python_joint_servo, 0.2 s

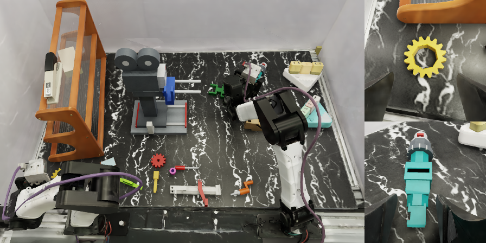R joints 21 131 72 40 54 17, 541 -236 40, 81 -55 -19, -56 -83 -2, 55. L joints 96 60 23 -48 59 83, 116 453 54, 85 15 -51, 17 -99 0, 87. Camera -172 -4 921, 52 4 -85, 2 -100 -4
right.servo_j([0.374, 2.290, 1.250, 0.706, 0.943, 0.289])
right.gripper.move(0.055)
left.servo_j([1.674, 1.039, 0.406, -0.844, 1.034, 1.448])
left.gripper.move(0.087)

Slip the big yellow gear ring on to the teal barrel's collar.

right.servo_j([0.354, 2.352, 1.299, 0.748, 0.927, 0.253])
right.gripper.move(0.056)
left.gripper.move(0.088)
